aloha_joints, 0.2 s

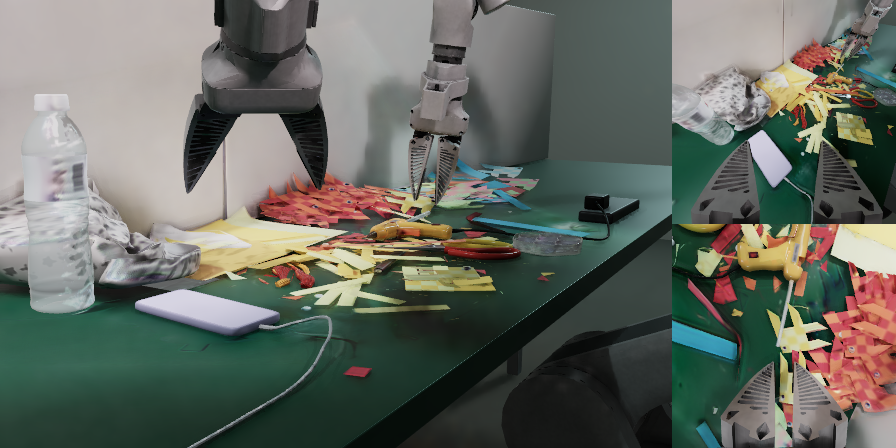R joints 33 -39 -125 -89 21 -27 54, 595 -214 44, 15 -2 -99, 95 29 14, 31. L joints 108 74 -44 -99 -34 36 -65, 464 433 147, 45 -46 -76, -71 -70 0, 119. Camera -28 1022 239, 55 -82 -18, -83 -55 0
[1.892, 1.293, -0.775, -1.724, -0.599, 0.625, -1.129, 0.99, 0.569, -0.673, -2.184, -1.550, 0.371, -0.463, 0.948, 0.26]

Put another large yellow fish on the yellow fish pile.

[1.892, 1.293, -0.775, -1.724, -0.599, 0.625, -1.129, 0.99, 0.566, -0.673, -2.189, -1.550, 0.364, -0.457, 0.944, 0.27]
